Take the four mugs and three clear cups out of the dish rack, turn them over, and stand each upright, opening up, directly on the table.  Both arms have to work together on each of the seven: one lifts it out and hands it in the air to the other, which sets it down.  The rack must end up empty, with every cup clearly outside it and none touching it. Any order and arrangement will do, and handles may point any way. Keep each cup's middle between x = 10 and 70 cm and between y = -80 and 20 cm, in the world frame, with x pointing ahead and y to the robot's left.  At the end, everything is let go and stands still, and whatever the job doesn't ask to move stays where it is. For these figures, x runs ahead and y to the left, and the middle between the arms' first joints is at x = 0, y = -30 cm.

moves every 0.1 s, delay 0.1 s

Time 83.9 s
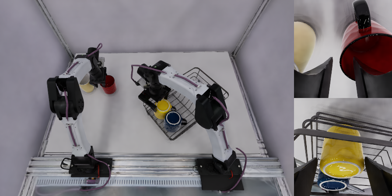C559 R509691353496600502565501576086 L424699392497596528600504500036

R504497499503500504500 L498462517507500501500
R503498500502500503500 L498467515507500501500
R503499500 L498469514506500501500
R503501500 L498471514507500501500
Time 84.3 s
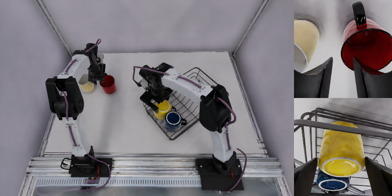C559 R510691352495600504565500576086 L424693393496596528600504500036

R504501499 L498471515507500501500
R504499500 L498474515507500501500
R503499500 L498473515508500501500
R503499500 L498474515508500501500
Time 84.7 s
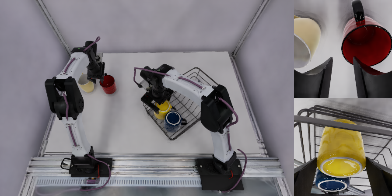C559 R511692351495600504565500576086 L424689393496596528600504500036

R502499500 L499476515508500501500
R502499501 L499477516508500501500
R501498502 L498478517509500501500
R501498502 L498479517509500501500
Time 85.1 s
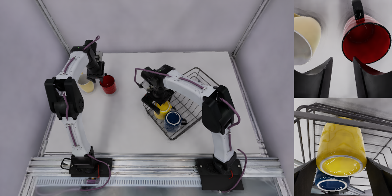C559 R512692350495600505565500576086 L424688392496596527600504500036

R500498502 L498480517509500501500
R500498502 L498480517509500501500
R500498502 L498482515508500501500
L498487511506500501500
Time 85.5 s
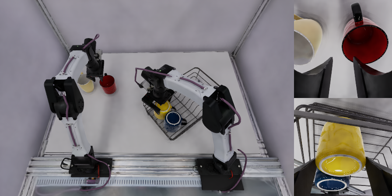C559 R512691350495600505565500576086 L424686394496595530600504500036

L499492507504500501500
L499495505503500501500
L499496504
L498496504
